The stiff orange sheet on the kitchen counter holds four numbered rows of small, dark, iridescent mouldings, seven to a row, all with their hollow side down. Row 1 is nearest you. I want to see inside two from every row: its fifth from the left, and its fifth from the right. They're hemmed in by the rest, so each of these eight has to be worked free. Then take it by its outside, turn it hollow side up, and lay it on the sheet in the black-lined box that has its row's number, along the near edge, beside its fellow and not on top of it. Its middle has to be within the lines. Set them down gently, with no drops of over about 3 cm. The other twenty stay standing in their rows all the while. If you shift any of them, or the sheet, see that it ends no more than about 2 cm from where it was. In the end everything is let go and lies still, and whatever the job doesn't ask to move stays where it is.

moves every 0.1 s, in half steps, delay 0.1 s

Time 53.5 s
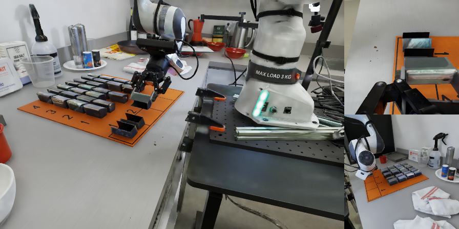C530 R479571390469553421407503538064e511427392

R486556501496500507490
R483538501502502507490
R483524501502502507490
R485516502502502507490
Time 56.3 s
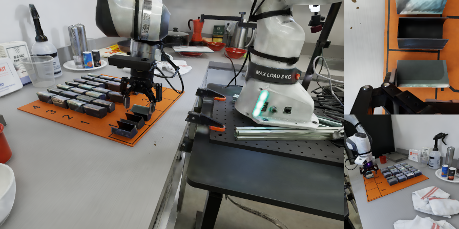C530 R477583390494597478407502537088e519421363

R515488513545502488500
R512490516532502493500
R511494520521502497500
R509494523513502501500
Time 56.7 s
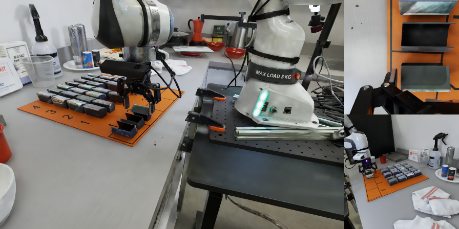C530 R477582389501600495407502537088e522421355

R506492527509502502500
R506492524507502504500
R504492520507500504500
R505492512
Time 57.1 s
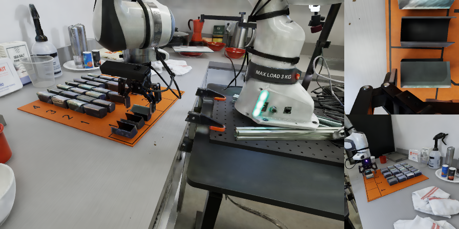C530 R478582391501600498408502538088e522422353

R505494504
R503494497
R501496493
R499496492
